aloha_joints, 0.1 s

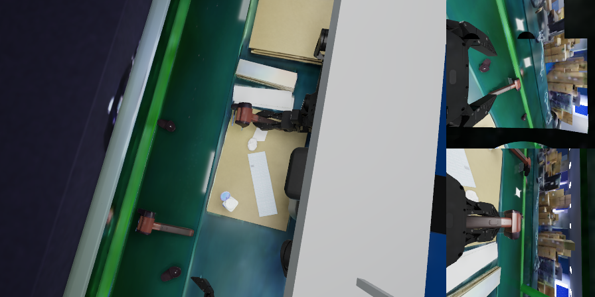R joints -36 -91 129 -145 -18 -34 -77, 224 -265 123, 91 4 -40, 4 -100 0, 31. L joints 33 45 68 -134 44 67 -46, 374 454 242, 75 -31 -59, -37 -93 1, 108. Camera 297 104 1308, 4 -17 -98, -98 -22 0
[0.579, 0.782, 1.191, -2.331, 0.771, 1.164, -0.811, 1.00, -0.626, -1.591, 2.257, -2.531, -0.309, -0.596, -1.343, 0.28]

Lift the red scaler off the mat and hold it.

[0.579, 0.782, 1.191, -2.331, 0.771, 1.164, -0.811, 1.00, -0.649, -1.585, 2.233, -2.527, -0.342, -0.582, -1.304, 0.00]
